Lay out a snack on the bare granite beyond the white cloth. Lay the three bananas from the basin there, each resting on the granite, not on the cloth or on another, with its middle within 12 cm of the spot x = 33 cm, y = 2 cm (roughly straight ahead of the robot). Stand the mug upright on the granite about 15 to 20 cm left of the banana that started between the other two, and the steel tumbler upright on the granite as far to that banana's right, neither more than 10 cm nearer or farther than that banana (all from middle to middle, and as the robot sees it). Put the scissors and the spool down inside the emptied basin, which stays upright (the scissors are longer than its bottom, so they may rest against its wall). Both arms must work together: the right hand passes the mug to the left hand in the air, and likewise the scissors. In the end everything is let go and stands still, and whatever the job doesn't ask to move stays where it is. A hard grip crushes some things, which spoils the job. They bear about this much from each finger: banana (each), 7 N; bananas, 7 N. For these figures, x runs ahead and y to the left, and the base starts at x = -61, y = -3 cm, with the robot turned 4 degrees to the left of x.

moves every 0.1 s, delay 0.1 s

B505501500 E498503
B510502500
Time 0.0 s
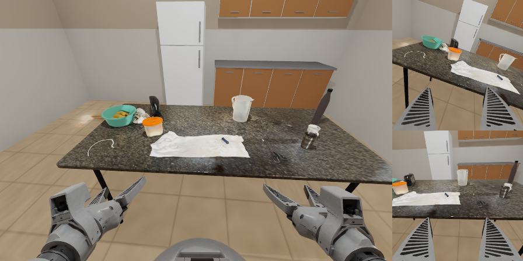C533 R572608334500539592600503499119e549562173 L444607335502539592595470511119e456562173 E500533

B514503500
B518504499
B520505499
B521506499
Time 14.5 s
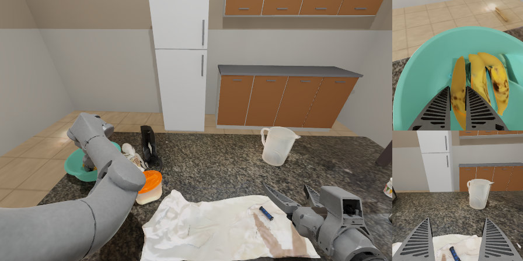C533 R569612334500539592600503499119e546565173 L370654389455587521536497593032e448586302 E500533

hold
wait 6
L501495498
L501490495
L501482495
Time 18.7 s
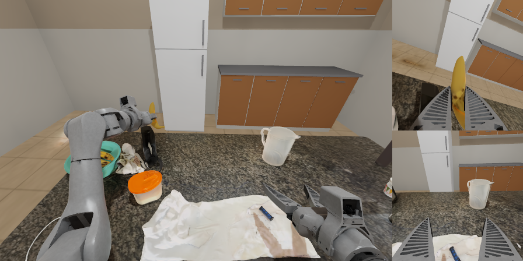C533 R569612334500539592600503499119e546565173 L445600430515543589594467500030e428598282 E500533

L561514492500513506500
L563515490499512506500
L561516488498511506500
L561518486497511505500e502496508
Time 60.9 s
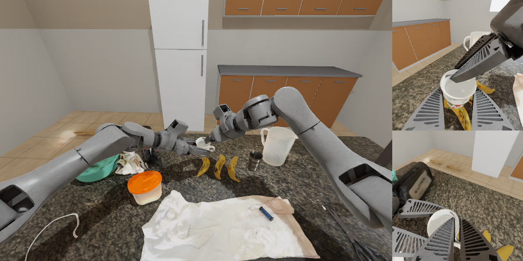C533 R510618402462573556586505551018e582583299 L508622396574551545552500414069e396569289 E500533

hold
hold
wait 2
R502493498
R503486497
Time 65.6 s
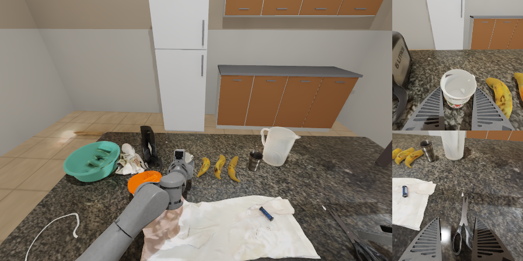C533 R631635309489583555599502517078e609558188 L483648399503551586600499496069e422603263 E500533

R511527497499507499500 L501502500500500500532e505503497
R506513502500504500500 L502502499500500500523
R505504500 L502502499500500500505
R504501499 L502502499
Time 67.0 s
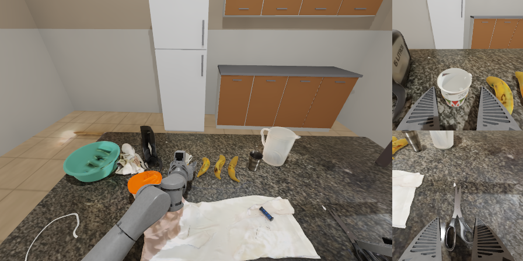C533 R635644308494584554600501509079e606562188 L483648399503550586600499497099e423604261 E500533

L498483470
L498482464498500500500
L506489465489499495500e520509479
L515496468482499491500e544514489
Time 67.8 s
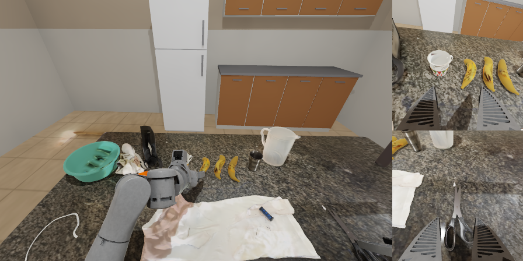C533 R635644308494584554600501509079e606562188 L496640372522568570597481487098e433608250 E500533

L543496455499524496494
L540495458502524498500
L542496458503525499500e446479517
L542495461504525500500e448475527
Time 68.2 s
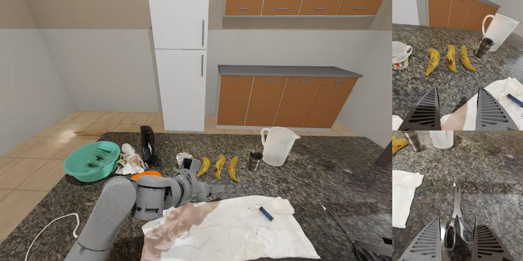C533 R635644308494584554600501509079e606562188 L516638354550566557586474456091e423605250 E500533

L540496466507524503500
L544494466508523505500
L548496470508521507494
L551497473508519509494e521494554
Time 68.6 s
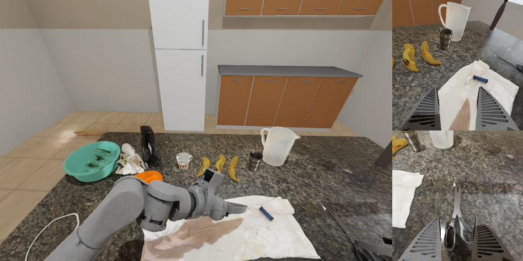C533 R635644308494584554600501509079e606562188 L535638337564564542566481428090e413598262 E500533

L548504483506514512500e540499552
L543508495506509513500
L534508502504504510500
L523509507503501507500
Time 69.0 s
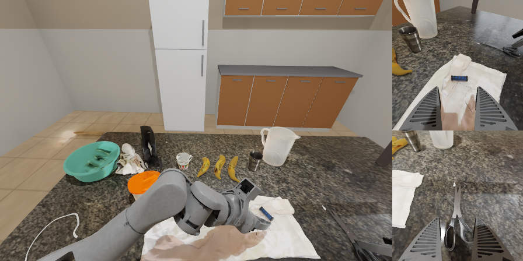C533 R635644308494584554600501509079e606562188 L554642329560571536555496416085e427599279 E500533

L511505505501500504500
L503501503e504496509
hold
hold
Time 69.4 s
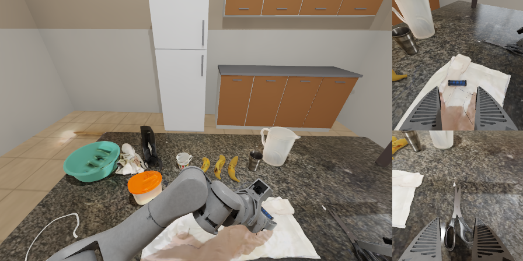C533 R635644308494584554600501509079e606562188 L558644330557574537554500416085e435598283 E500533

hold
hold
hold
R499510500
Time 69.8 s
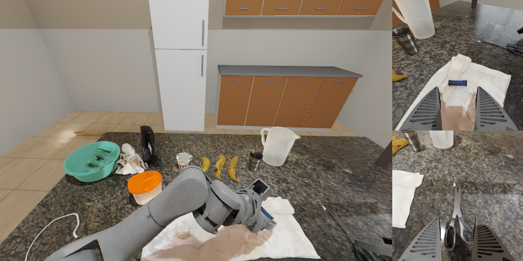C533 R635644308494584554600501509079e606562188 L558644330557574537554500416085e435598284 E500533

R499520501
R499523505 L506508504e494489516
R500519509 L511516508e495484524
R499513508 L509517517
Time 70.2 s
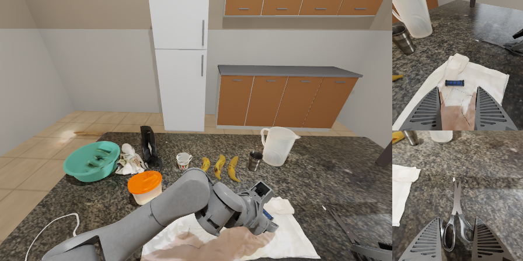C533 R635652307494584554600501509079e606563189 L560646330557574535554499416085e435596286 E500533

R499508507 L511515516
R499507505 L510512510
R499507505 L510508507e503490514
R499504504501500500460 L506504504501501500460e500491512
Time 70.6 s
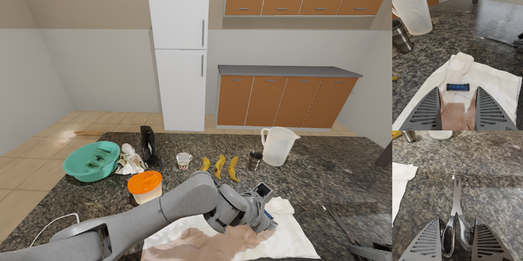C533 R635655309495584554600501509079e606565190 L564652333557574536554499416085e435593292 E500533

R499501504501500500460 L500499507501500500460
R498500503500500500460 L499499503500500500478
R497500502500500500460 L500500501500500500492
R497500501500500500460 L500500500500500500492
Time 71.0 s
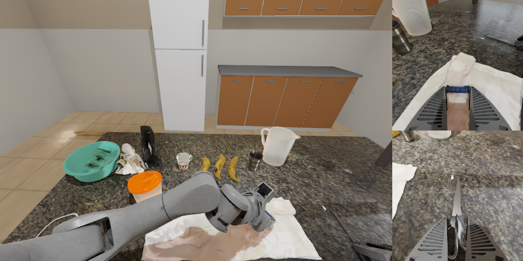C533 R636656309496584554600500508043e606566190 L565653335557574536554500416053e435591294 E500533

R497500501501500501460 L500500500500500500492
R497501501
R498500501
R499489500 L500489500
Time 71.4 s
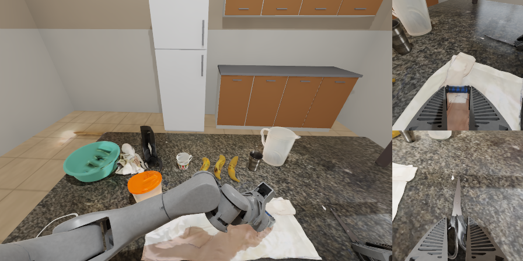C533 R635656310495584554600500508043e606566190 L565653335557574536554500416053e436591294 E500533

R499478500 L500478500
R500475498 L502474497
R499479496 L502476497e503494508
R500489496 L502486497e500493508
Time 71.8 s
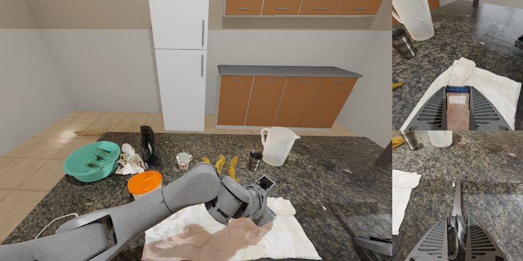C533 R635648311495583555600501508043e606565190 L565646335557574536554499416053e437591295 E500533

R500497496 L501493502
R500500497 L501498500
R501500498 L501499499
R501500498 L501499498
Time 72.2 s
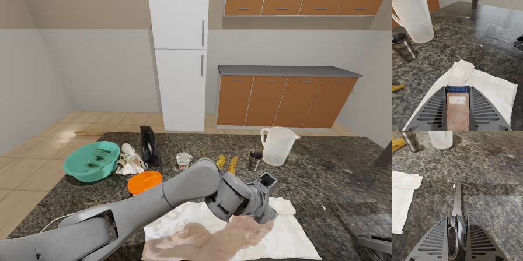C533 R634646310495583555600501508043e607564190 L565643335557574536554500416053e437589297 E500533

R501500498
R501500498
hold
hold
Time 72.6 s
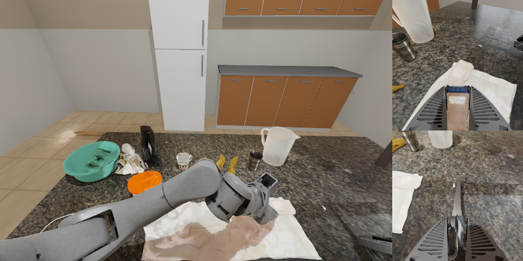C533 R635646310495583555600501508043e607564190 L565643335557574536554500416053e437590296 E500533

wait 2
L495495502497497498490
L490491503494494496490
L469485510493491494490
L451481514491489493490e451493489
L438482519493489494490e440483490
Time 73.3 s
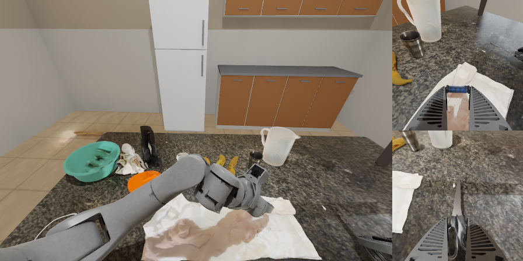C533 R635646310495584555600501508043e607564190 L558637337559573535561488422053e430590293 E500533

L433481526496490496490
L432482523497492497490
L434485521497493498490
L434487520498493498490e445462478
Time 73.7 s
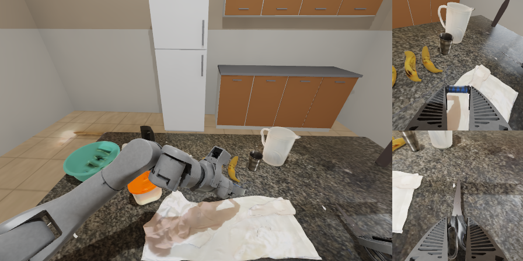C533 R635646310495584555600501508043e607564190 L533628347560571538569478431053e407582287 E500533

L433487521499494498490e448458474
L430486524500494500490
L432489521499494500490
L433490520500494500490
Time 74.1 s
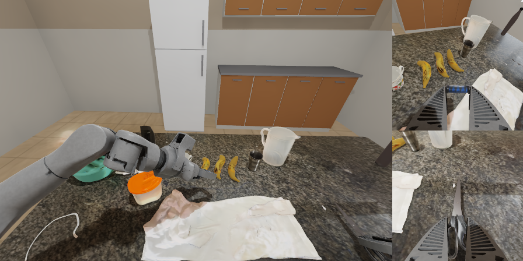C533 R635646310495584555600501508043e607564190 L507620357559569542574475437053e388567277 E500533

L432494520500494500490
L431496521500494501490
L430498521500494501490
L430498521501495501490
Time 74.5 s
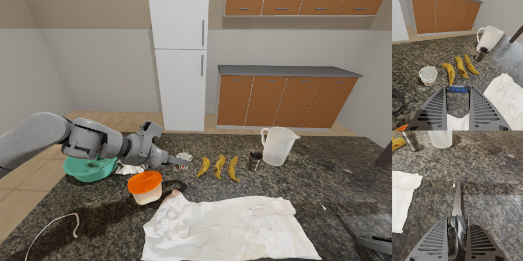C533 R635646310495584555600501508043e607564190 L481613366557567548578475443053e379554264 E500533

L431501520500495501490e495494477
L432503519500495502490e498502482
L434503519500495501490
L434504521501495501490
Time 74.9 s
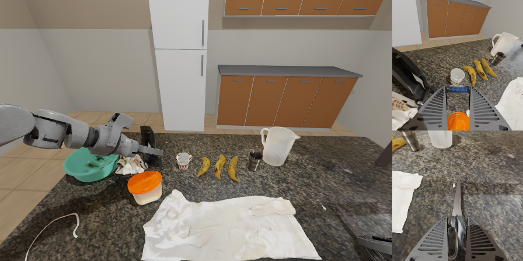C533 R635646310495584555600501508043e607564190 L455610376553566554582478447053e376549256 E500533

L432503523502494502490
L432504524502494502490e500501498
L432506525502495503490e501503503
L434508526503495503490
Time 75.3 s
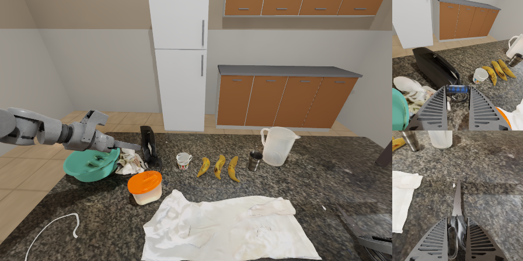C533 R635646310495584555600501508043e607564190 L428612385547566559586482452053e376546254 E500533

L434509528503494503490
L434517527502494504490
L434519529502494506490e504510519
L441526528502494507490e506518521
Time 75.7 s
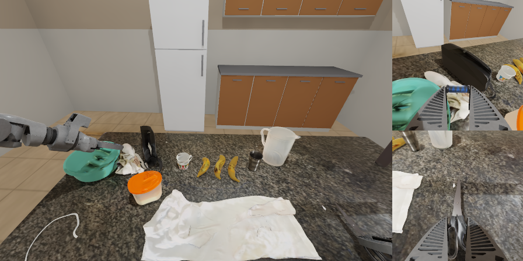C533 R635646310495584555600501508043e607564190 L403620395539567563590488457053e377547259 E500533

L453534526501494505490
L464544520499494506490
L473548517499494506490
L486543511498496505490
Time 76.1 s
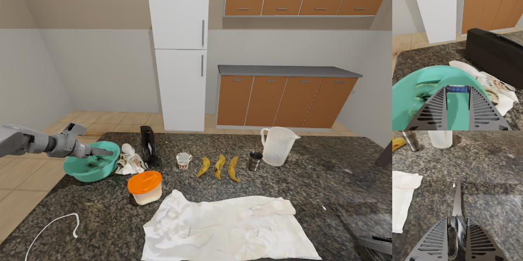C533 R635646310495584555600501508043e607564190 L385638403527571565593496465053e379553268 E500533

L494536506498497503490
L497525504
L499521501
L498512500500499501516
